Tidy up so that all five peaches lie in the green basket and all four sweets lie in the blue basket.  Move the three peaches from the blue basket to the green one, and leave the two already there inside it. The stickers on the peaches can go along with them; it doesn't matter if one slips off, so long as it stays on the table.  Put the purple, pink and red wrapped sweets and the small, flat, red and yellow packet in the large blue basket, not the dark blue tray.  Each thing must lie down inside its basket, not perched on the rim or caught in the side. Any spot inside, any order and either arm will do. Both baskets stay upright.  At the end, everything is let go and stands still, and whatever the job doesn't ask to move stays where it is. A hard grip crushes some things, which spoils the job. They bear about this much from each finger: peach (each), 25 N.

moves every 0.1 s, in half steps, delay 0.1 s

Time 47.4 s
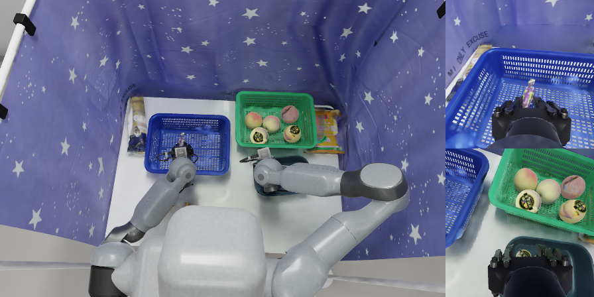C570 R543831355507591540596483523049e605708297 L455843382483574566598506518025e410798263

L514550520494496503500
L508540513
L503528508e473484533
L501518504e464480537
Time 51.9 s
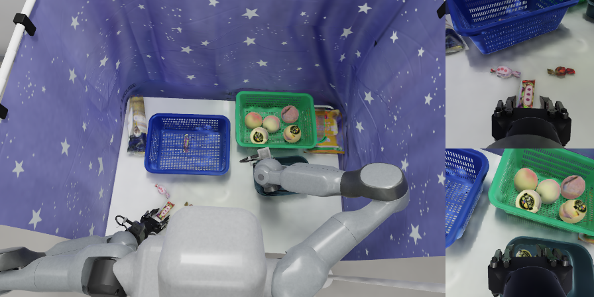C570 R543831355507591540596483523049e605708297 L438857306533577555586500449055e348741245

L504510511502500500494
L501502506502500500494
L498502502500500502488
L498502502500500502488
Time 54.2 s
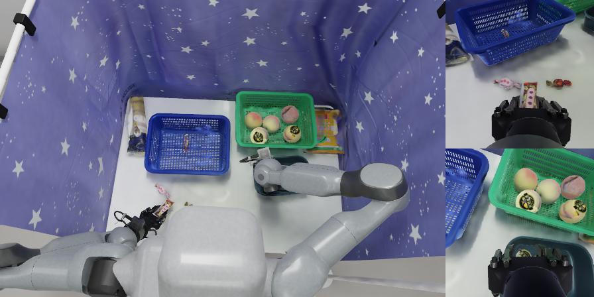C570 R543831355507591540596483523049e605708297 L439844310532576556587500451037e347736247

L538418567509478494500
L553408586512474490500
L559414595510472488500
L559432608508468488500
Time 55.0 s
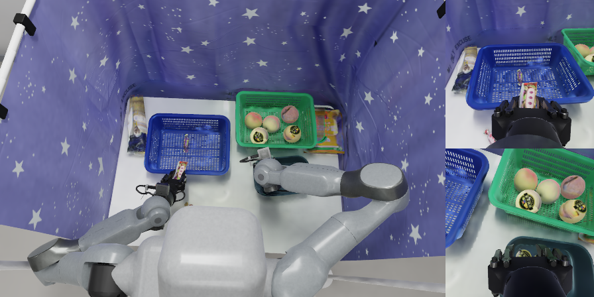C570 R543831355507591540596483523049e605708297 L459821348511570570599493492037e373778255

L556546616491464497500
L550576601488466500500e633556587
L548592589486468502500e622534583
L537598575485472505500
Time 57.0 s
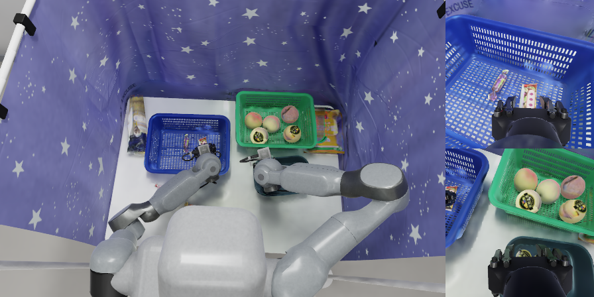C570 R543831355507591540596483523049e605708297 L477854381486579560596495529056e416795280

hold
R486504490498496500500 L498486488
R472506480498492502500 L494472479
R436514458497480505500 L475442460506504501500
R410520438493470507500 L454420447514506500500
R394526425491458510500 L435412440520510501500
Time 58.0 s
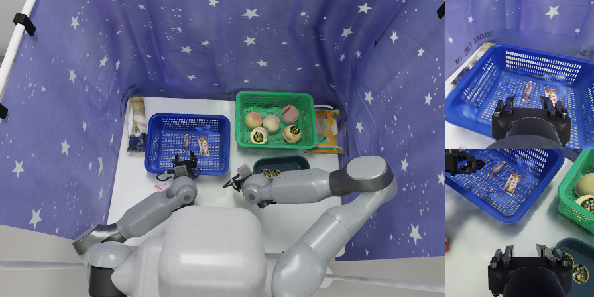C570 R511837335479592533576494564049e598711305 L454831361491565576598493517056e384786259

R392526417498444513500 L414452413516510501500
R390526415500446514500 L415464407514512502500
R392526415503450516500e453538536 L416474403513512504500
R399524418502456514500e451544535 L416480401509510505500e406350447
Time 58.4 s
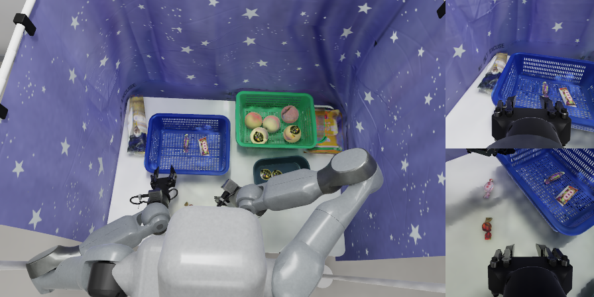C570 R489841321459588524548499588049e590716312 L436824343495555583599494510056e361764244

R405524421502462512500 L418484400505508503500e420338473
R427516441502474510500 L416486401503508504500
R448512456499484506500 L418486400503508504500
R474506478500492502500 L421490404501506504500
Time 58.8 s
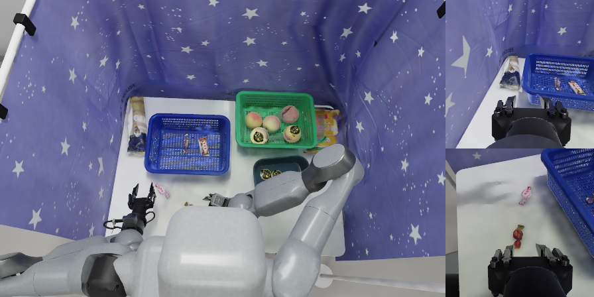C570 R475845310450585516531500595049e583722317 L418820324498551586600495505056e347733244

R486502488 L425496403498506502500
R495500497 L445498428
R497500496 L461504448
R497498496 L484502476
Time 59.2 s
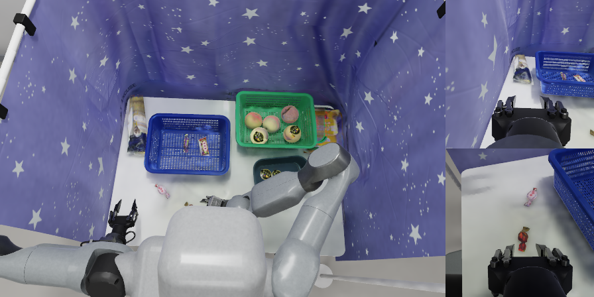C570 R474845309450585516529499596049e581724318 L406818310500551586600495502056e345714255

R497498496 L494504489
R497500496
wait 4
R490518502
R480538503498502500500
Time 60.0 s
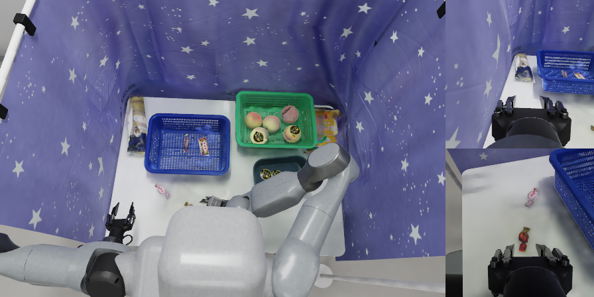C570 R473846308449585516529500596049e579726318 L405819309500552586600496502056e345712256

R473552507
R471556509500504500500
R477544508
R482534503
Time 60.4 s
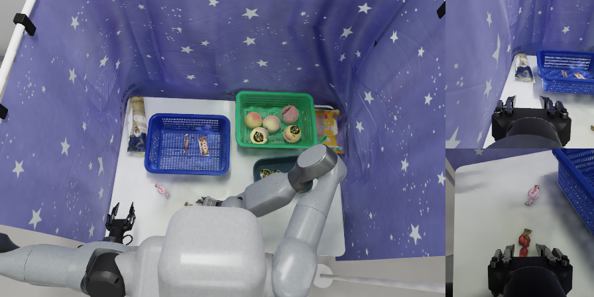C570 R468855309449585516531500595049e574732320 L405819309500552586600496502056e345712256

R490518504500500500494
R496508503500500500494
R500502502500500500488
R500502502500500500488
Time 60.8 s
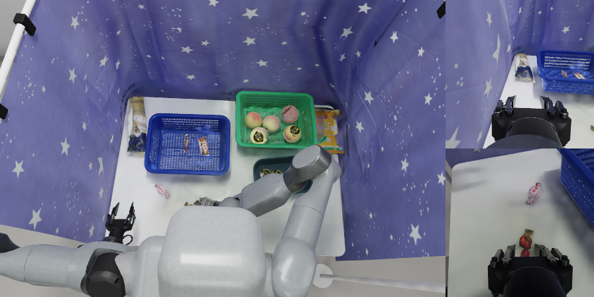C570 R467857310449585516531500595043e572735320 L405819309500552586600496502056e345712256

R500502502500500500488
R500502502500500500488
R500480502500500500488
R500458500500500500488
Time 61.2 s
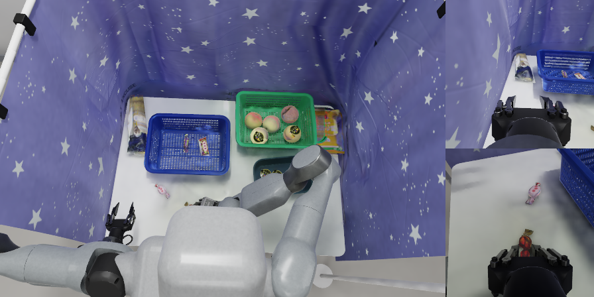C570 R467857309449585516530500595026e573733320 L405819309500552586600496502056e345712256

R498438502500500500488
R501432506502500500494
R501454508502500500494
R501482506502502500494
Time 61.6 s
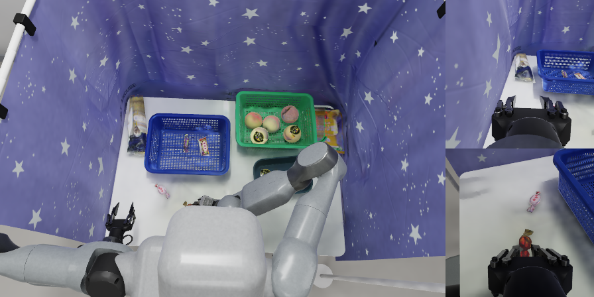C570 R466847309449585516530500595026e575728321 L405819309500552586600496502056e345712256

R503498506500502500504
hold
hold
hold
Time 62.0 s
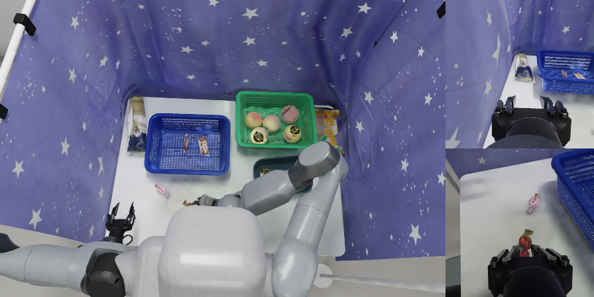C570 R466846310450585516530500595026e575727320 L405819309500552586600496502056e345712256

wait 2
R502486514
R503472528
R504442558500496502500
R506420580501494504500
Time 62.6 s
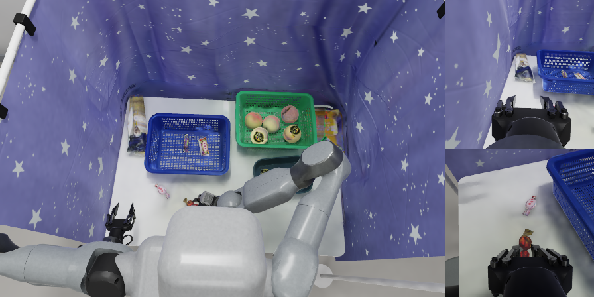C570 R467841313449585513529502596026e578721319 L405819309500552586600496502056e345712256

R509414614503496506500
R511422626501496504500
R516442639500494502500
R515458648500494502500
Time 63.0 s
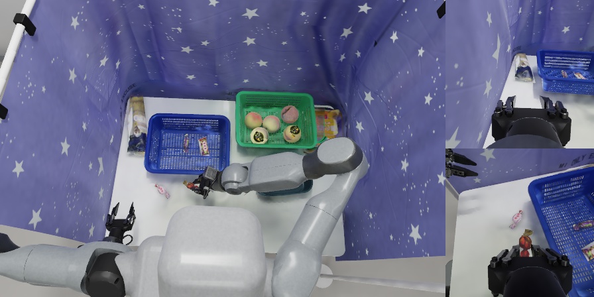C570 R468826334445583508523506597026e581709318 L405819309500552586600496502056e345712256

R520512639500494498500
R517554625497492496500
R514594583495492495500
R512614557495492495500
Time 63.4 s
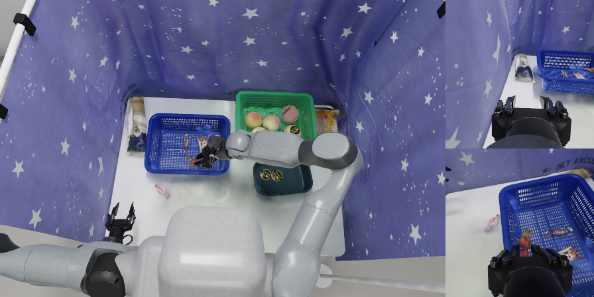C570 R471832359445584505519507598026e576710320 L405819309500552586600496502056e345712256

R506604525493494495500
R505586517495496495500
R499560506e479550506
R501548504e490544502
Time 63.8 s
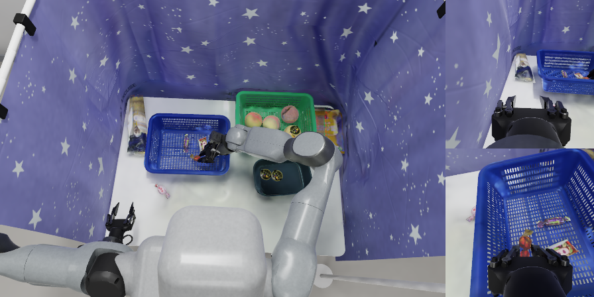C570 R472849363447585500515509598026e568720324 L405819309500552586600496502056e345712256

R498534498
R498526498
R495514497500500500523
R497508496500500500523
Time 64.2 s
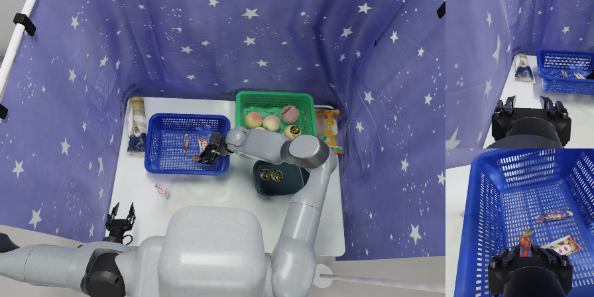C570 R473854363447585500516510598028e567725324 L405819309500552586600496502056e345712256

R498504498500500500518
R498502498500498500505
hold
hold
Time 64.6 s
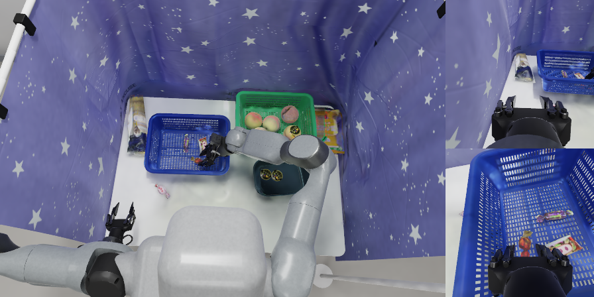C570 R472854364447585500515510598048e567725324 L405819309500552586600496502056e345712256

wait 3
R508484497
R514468498
R510426496503506506500
R503394495504510510500
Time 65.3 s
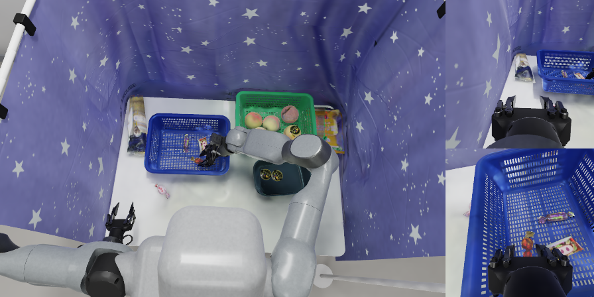C570 R473848362446584500516509598048e571721323 L405819309500552586600496502056e345712256

R484378476507512515500
R470378465509516519500
R456410422505516519508
R450438397505516519508
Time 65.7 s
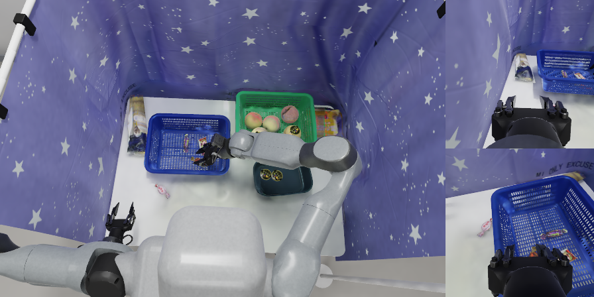C570 R467827355438578511525506597050e582714318 L405819309500552586600496502056e345712256

R441474380503516518505
R438500375503516516500
R434544389500516514500e481594505
R431576404498514511500e454616514
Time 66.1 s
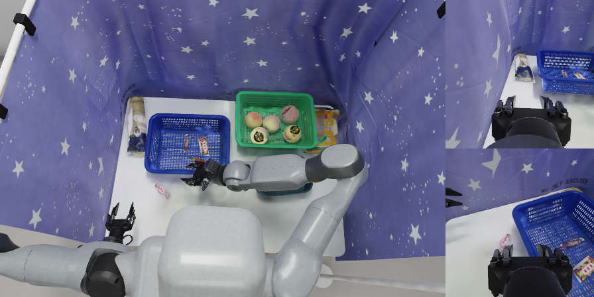C570 R456826336432569524537505593055e583724316 L405819309500552586600496502056e345712256

R435600430497512507500
R439604450499510504500
R458584469498508502500
R471560473
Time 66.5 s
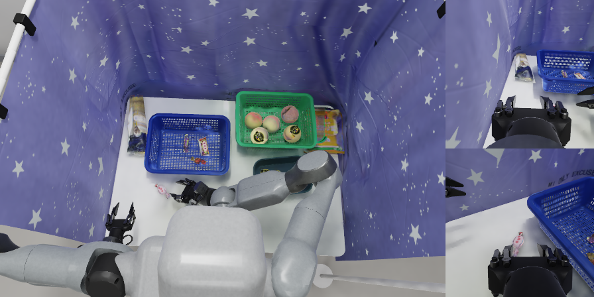C570 R446842327431567529544506590055e575740317 L405819309500552586600496502056e345712256

R486528490
R496510499
hold
hold
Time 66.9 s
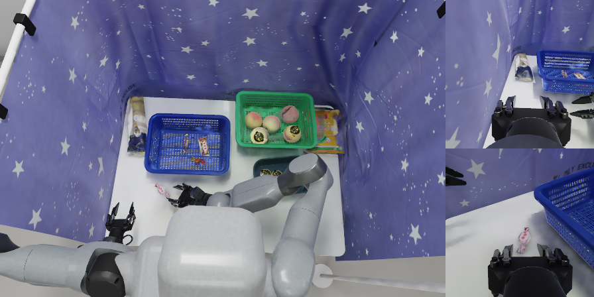C570 R443847325431567529545507589055e570747317 L405819309500552586600496502056e345712256

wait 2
R487516506
R472530513500496500500
R458538513
R454540516500496500500
R461532509
